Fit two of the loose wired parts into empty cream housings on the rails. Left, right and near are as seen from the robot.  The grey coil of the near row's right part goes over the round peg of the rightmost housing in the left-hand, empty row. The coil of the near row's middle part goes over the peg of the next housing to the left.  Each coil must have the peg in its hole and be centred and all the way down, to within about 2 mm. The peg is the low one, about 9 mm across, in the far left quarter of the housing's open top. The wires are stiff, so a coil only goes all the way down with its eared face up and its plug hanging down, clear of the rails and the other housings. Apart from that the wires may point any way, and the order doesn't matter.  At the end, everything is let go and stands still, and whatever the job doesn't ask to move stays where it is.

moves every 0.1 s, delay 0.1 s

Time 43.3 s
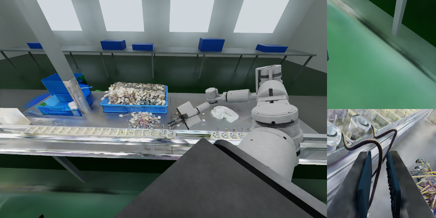C538 R507628376411534471457453577016e622560363 L330694272452567557576500565094e409640171 E460538

R527478510500500500540
R523471508500500500537
R518473507501500500540
R514478506501500500540
R509484503500500500537
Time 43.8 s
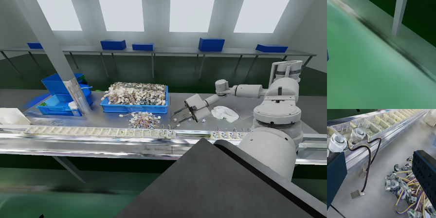C538 R518616380410534472457453578063e628555358 L330694273452567557576500565094e409640171 E460538

R506489502500500500524
R503495501500500500511
hold
hold
hold
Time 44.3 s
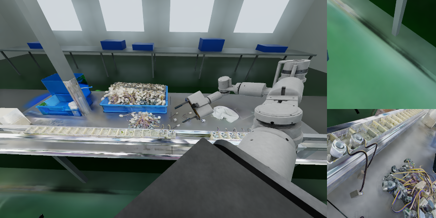C538 R520612381410534471457453578093e630554356 L330694273452567557576500565094e409640171 E460538

hold
hold
hold
hold
hold
